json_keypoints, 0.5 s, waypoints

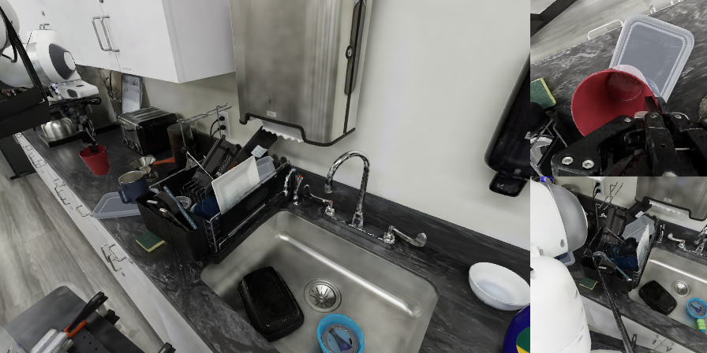R 466 443 258, -1 -7 -100, 56 82 -6, 5. Camera 77 -478 605, 73 46 -51, 51 -86 -4
{"arm": {"points": [467.7, 451.5, 377.6, 459.3, 433.0, 258.7, 473.4, 453.6, 257.1]}}

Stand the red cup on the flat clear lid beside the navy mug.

{"arm": {"points": [497.2, 520.4, 271.1, 482.3, 496.6, 154.1, 493.9, 512.6, 151.0]}}
